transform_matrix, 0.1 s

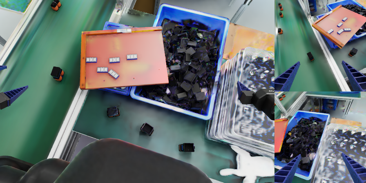R 447 -294 307, 75 27 -60, 31 -95 -5, 103. L 242 421 305, 74 -30 -60, -38 -93 0, 103. Camera 143 -10 835, 30 10 -95, 30 -95 0
right matrix: 0.583 0.306 0.753 0.447 0.149 -0.951 0.270 -0.294 0.799 -0.045 -0.600 0.307; gripper: 0.103
left matrix: 0.553 -0.376 0.744 0.242 -0.225 -0.927 -0.300 0.421 0.802 -0.001 -0.597 0.305; gripper: 0.103

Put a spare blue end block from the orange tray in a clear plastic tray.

right matrix: 0.636 0.347 0.690 0.469 0.081 -0.919 0.387 -0.244 0.768 -0.190 -0.612 0.291
